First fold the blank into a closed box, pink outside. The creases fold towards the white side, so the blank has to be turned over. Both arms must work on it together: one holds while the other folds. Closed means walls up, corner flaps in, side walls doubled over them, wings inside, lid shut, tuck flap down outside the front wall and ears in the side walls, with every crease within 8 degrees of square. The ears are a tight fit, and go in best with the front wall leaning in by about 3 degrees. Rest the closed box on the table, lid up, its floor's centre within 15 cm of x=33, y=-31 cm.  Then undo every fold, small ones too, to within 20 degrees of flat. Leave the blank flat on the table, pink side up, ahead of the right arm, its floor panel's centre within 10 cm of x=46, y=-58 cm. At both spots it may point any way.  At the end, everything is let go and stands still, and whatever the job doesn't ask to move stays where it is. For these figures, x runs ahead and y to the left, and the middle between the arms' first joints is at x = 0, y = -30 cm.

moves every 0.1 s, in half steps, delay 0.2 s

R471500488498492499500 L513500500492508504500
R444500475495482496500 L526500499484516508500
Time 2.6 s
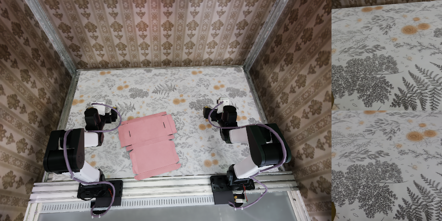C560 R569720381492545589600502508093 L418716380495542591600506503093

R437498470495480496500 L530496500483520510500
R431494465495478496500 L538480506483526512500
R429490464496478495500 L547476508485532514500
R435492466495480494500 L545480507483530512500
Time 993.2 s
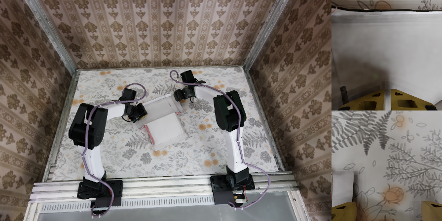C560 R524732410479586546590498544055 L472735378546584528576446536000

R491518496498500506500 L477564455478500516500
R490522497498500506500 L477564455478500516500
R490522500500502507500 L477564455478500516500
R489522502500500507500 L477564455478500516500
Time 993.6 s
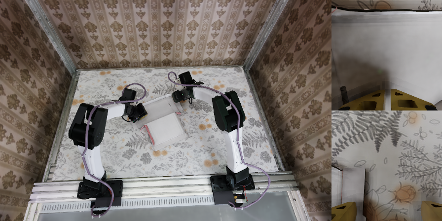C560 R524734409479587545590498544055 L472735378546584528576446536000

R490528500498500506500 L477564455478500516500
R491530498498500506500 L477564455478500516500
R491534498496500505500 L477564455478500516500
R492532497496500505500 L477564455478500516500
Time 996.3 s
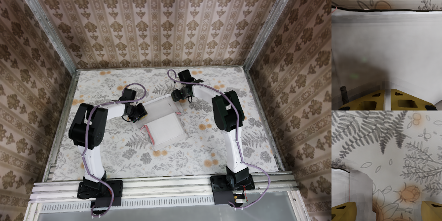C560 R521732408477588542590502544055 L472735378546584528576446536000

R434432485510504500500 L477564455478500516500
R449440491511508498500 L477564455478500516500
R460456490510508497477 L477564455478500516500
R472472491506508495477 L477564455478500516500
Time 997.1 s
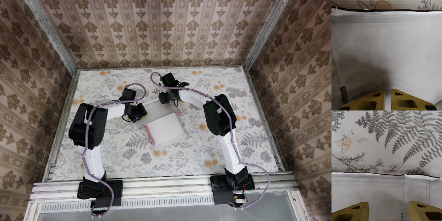C560 R500727400474586543589504546033 L472735378546584528576446536000

R490478503506506495500 L477564455478500516500
R490478500506504495500 L477564455478500516500
R490478500505504496500 L477564455478500516500
R493478502506504495500 L477564455478500516500
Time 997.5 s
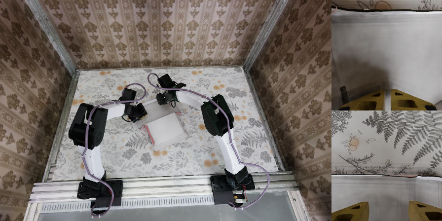C560 R497728399474587543589504545033 L472735378546584528576446536000

R498476506506504495477 L477564455478500516500
R501474508506504495477 L477564455478500516500
R503472510506504495487 L477564455478500516500
R504472508506504495500 L477564455478500516500
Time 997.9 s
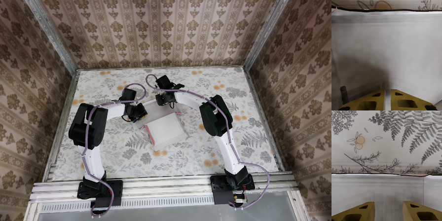C560 R496729399475587543589504545011 L472735378546584528576446536000

R505474506506504495500 L477564455478500516500
R504476505505502496500 L477564455478500516500
R503482502504502498490 L477564455478500516500
R502482501503500500490 L477564455478500516500
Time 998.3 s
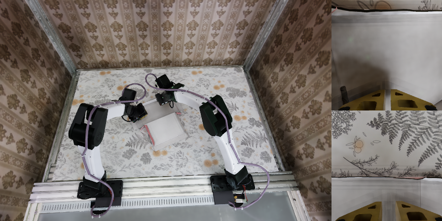C560 R496728399476587544590502544010 L472735378546584528576446536000

R502486501 L477564455478500516500
R499486502 L477564455478500516500
R498484503 L477564455478500516500
R498484503 L477564455478500516500
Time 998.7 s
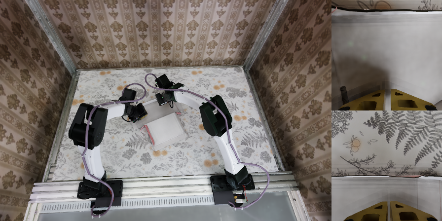C560 R497728399478587544590500544000 L472735378546584528576446536000

R498484503 L477564455478500516500
R499486502 L477564455478500516500
R499488502 L477564455478500516500
R499488502 L477564455478500516500
R499488502 L477564455478500516500
R499488502 L477564455478500516500
R499490502 L477564455478500516500
R499496502 L477564455478500516500
R500500500 L477564455478500516500
L477564455478500516500
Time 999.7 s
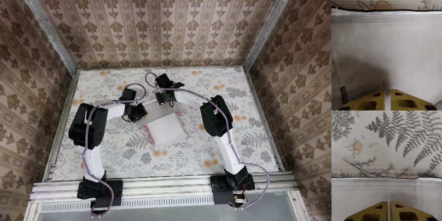C560 R497726400477586545590501544000 L472735378546584528576446536000

L477564455478500516500
L477564455478500516500
R498516503503500502500 L477564455478500516500
R495530506508500503500 L477564455478500516500
R494544511511500506500 L477564455478500516500
R494554511511500506500 L477564455478500516500
R494540511509500504500 L477564455478500516500
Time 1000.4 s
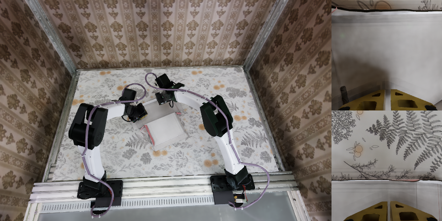C560 R496728400476585547590501544000 L472735378546584528576446536000

R493526512508500503500 L477564455478500516500
R491524518507500500500 L477564455478500516500
R490530523506500499500 L477564455478500516500
R488532529506500499500 L477564455478500516500
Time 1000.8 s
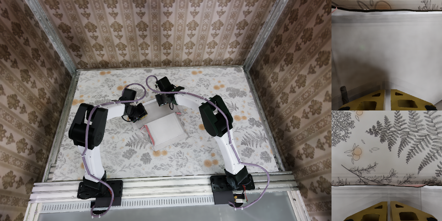C560 R495729402474582550590502544000 L472735378546584528576446536000

R485534536 L477564455478500516500
R485544539506500499500 L477564455478500516500
R488556536 L477564455478500516500
R496562522 L477564455478500516500
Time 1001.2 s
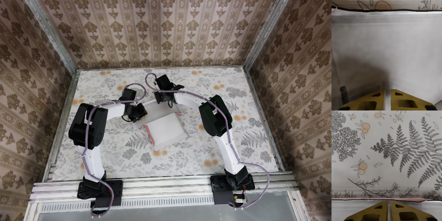C560 R492726406471579554589503545000 L472735378546584528576446536000

R495560524499502494500 L477564455478500516500
R498556523 L477564455478500516500
R496556525501502496500 L477564455478500516500
R500560523 L477564455478500516500
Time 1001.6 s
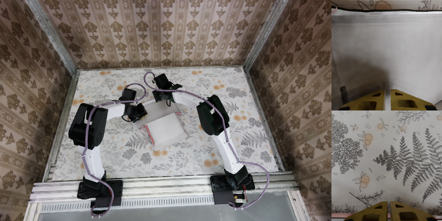C560 R490726409470578555589503545000 L472735378546584528576446536000

R504564521498502493500 L477564455478500516500
R502560524499502494500 L477564455478500516500
R504560521498502493500 L477564455478500516500
R507558518498502493500 L477564455478500516500
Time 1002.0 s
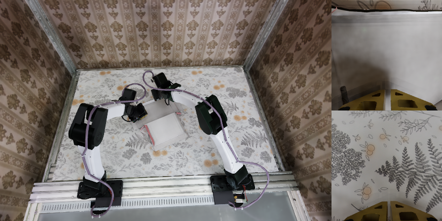C560 R488727411469577556589503546000 L472735378546584528576446536000

R510560513498502493500 L477564455478500516500
R514562508495504494500 L477564455478500516500
R514564508495504494500 L477564455478500516500
R516564509495504494500 L477564455478500516500
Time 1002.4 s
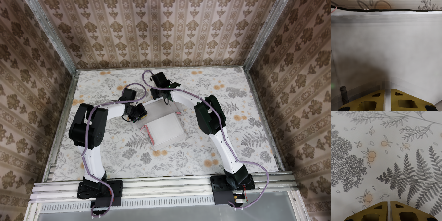C560 R487726412468576557589503546000 L472735378546584528576446536000

R514564508495504494500 L477564455478500516500
R514558508495504494500 L477564455478500516500
R510538507498502496500 L477564455478500516500
R502510507 L477564455478500516500
R502504501 L477564455478500516500
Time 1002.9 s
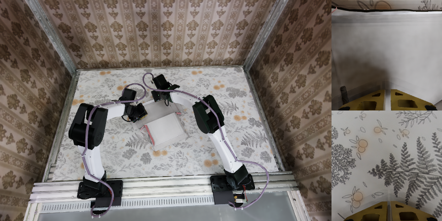C560 R489733413471578556589502545000 L472735378546584528576446536000

R501504498 L477564455478500516500
R501504498 L477564455478500516500
R501504498 L477564455478500516500
R500504497 L477564455478500516500
R500504497 L477564455478500516500
R500504497 L477564455478500516500
R500504497 L477564455478500516500
R500504497 L477564455478500516500
R500504497 L477564455478500516500
L477564455478500516500
R500504497 L477564455478500516500
R501504498 L477564455478500516500
R501504498 L477564455478500516500
R500502497 L477564455478500516500
R500502497 L477564455478500516500
R500502497 L477564455478500516500
R501502498 L477564455478500516500
L477564455478500516500
L477564455478500516500
R501482496 L477564455478500516500
R501460496 L477564455478500516500
R502438494 L477564455478500516500
R502418494 L477564455478500516500
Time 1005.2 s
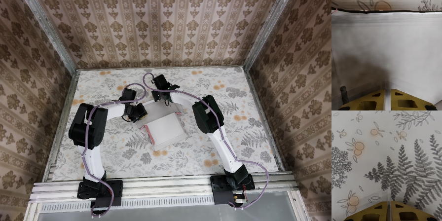C560 R489734413471578556590501545000 L472735378546584528576446536000

R509420482497500498500 L477564455478500516500
R513424470494500498500 L477564455478500516500
R519428459492500497500 L477564455478500516500
R523428452490500497500 L477564455478500516500
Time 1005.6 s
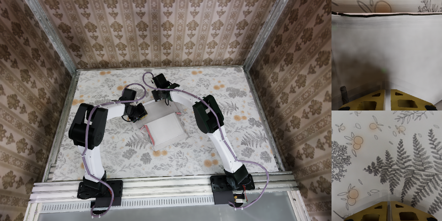C560 R490733411474581552590500545000 L472735378546584528576446536000

R525432447490502497500 L477564455478500516500
R525438444487502498500 L477564455478500516500
R517444455490502500500 L477564455478500516500
R508448466493502502500 L477564455478500516500
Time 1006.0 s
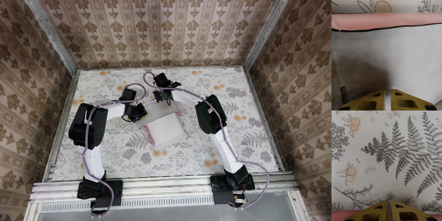C560 R494730406477585548590499545000 L472735378546584528576446536000

R502468474495502504500 L477564455478500516500
R501484476495502504500 L477564455478500516500
R500494477493502502500 L477564455478500516500
R500492480495502504500 L477564455478500516500
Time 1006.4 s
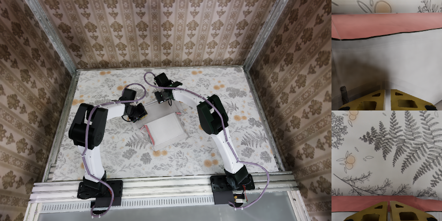C560 R496730405478586546589498545000 L472735378546584528576446536000

R498500479493502502500 L477564455478500516500
R498508479493502502500 L477564455478500516500
R500512477492502501500 L477564455478500516500
R500518477492502501500 L477564455478500516500
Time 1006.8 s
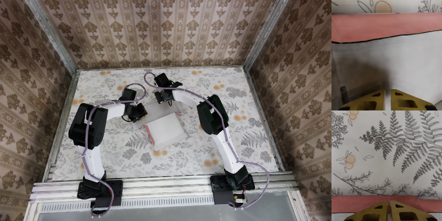C560 R495730405478586547589498545000 L472735378546584528576446536000

R500520477490502500500 L477564455478500516500
R498520479492502501500 L477564455478500516500
R498524479490502500500 L477564455478500516500
R498522479490502500500 L477564455478500516500
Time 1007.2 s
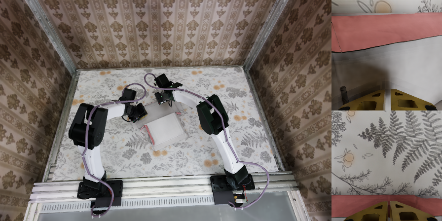C560 R496731404478586547589498545000 L472735378546584528576446536000

R500522477490502500500 L477564455478500516500
R498522479490502500500 L477564455478500516500
R501522478490502500500 L477564455478500516500
R501522478490502500500 L477564455478500516500
R500522477490502500500 L477564455478500516500
R501520478490502500500 L477564455478500516500
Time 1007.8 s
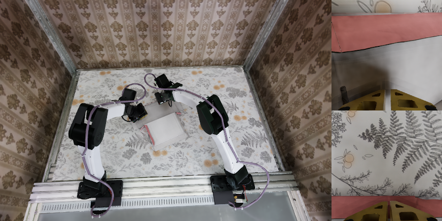C560 R495731405478585547590499544000 L472735378546584528576446536000

R501520478488500499500 L477564455478500516500
R501518478490498497500 L477564455478500516500
R503518480491498496500 L477564455478500516500
R502516481492498497500 L477564455478500516500
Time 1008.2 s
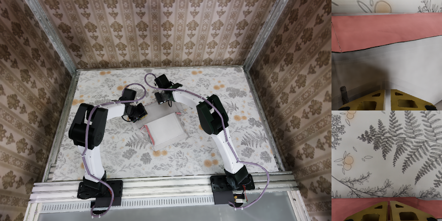C560 R495731405478585547590500543000 L472735378546584528576446536000

R502516481492498497500 L477564455478500516500
R498516489494498498500 L477564455478500516500
R495516496496498499500 L477564455478500516500
R492516504500498500500 L477564455478500516500
R487518510502496501500 L477564455478500516500
R484518518503498502500 L477564455478500516500
R482518524506498502500 L477564455478500516500
R482514527508498503500 L477564455478500516500
R485510526508498503500 L477564455478500516500
R489506522506498502500 L477564455478500516500
